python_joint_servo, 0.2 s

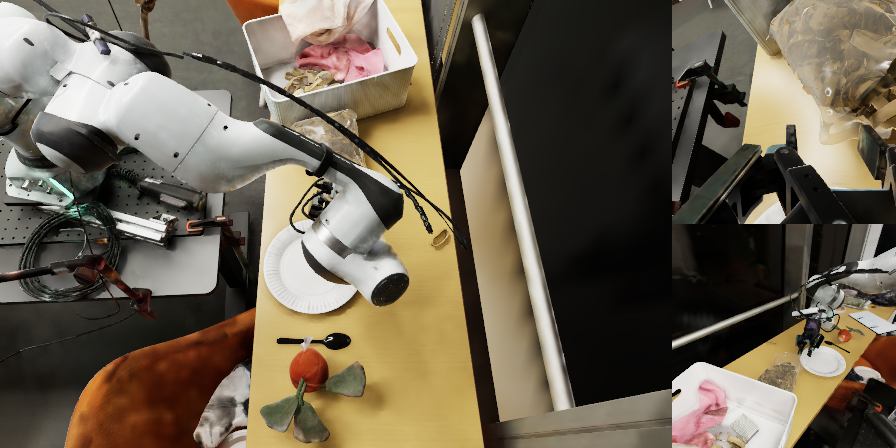R joints -28 64 6 -62 33 81 68, 599 -92 105, -29 80 -53, 90 4 -43, 49. Camera 618 -590 956, 0 46 -89, 100 0 0
arm.servo_j([-0.494, 1.109, 0.098, -1.082, 0.580, 1.407, 1.195])
arm.gripper.move(0.049)

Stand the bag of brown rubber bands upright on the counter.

arm.servo_j([-0.461, 1.096, 0.094, -1.138, 0.561, 1.447, 1.150])
arm.gripper.move(0.048)
